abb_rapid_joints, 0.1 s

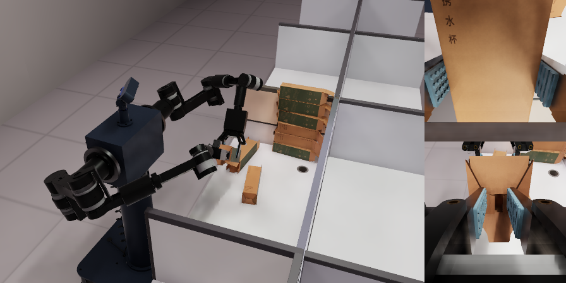R joints 21 71 -64 145 69 -52, 464 78 290, -7 79 -61, 99 10 2, 23. L joints -25 28 -92 48 -86 48, 457 189 211, 8 -61 -79, 99 10 2, 61. Torso joints 27. Base. Head 23 42. Camera 992 -1205 1304, -34 75 -56, 91 41 0
T_ROB_R: MoveAbsJ [21.0,70.7,-63.6,144.7,69.4,-52.1], vmax, fine, tool0;
T_ROB_R: g_MoveTo 22.7;
T_ROB_L: MoveAbsJ [-24.9,27.7,-91.9,48.3,-85.6,48.0], vmax, fine, tool0;
T_ROB_L: g_MoveTo 61.1;
Set_torso [27.0];
Set_base [0.0,0.0,0.0];
Set_head [23.4,42.4];

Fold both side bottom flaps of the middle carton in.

T_ROB_R: MoveAbsJ [21.0,70.7,-63.6,144.7,69.3,-52.1], vmax, fine, tool0;
T_ROB_R: g_MoveTo 19.1;
T_ROB_L: MoveAbsJ [-24.9,27.7,-91.9,48.3,-85.6,48.2], vmax, fine, tool0;
T_ROB_L: g_MoveTo 58.5;
Set_head [23.4,42.3];
